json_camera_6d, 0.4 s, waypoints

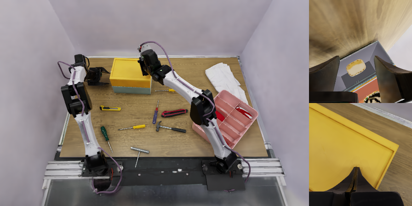R -64 -205 1036, -40 -44 81, 89 -40 22, 0. L -309 -160 1156, 36 3 93, 6 -100 2, 61. Camera 961, 0 -50 -87
{"right": {"position": [-0.064, -0.205, 1.036], "rotation": [-0.221, -0.806, -0.549, 0.891, -0.396, 0.222], "gripper": 0.000}, "left": {"position": [-0.309, -0.160, 1.156], "rotation": [-0.931, -0.046, 0.362, 0.055, -0.998, 0.016], "gripper": 0.061}}

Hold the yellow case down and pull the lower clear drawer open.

{"right": {"position": [-0.059, -0.194, 1.043], "rotation": [-0.230, -0.825, -0.516, 0.898, -0.384, 0.214], "gripper": 0.000}, "left": {"position": [-0.306, -0.161, 1.153], "rotation": [-0.924, -0.043, 0.379, 0.054, -0.998, 0.017], "gripper": 0.060}}
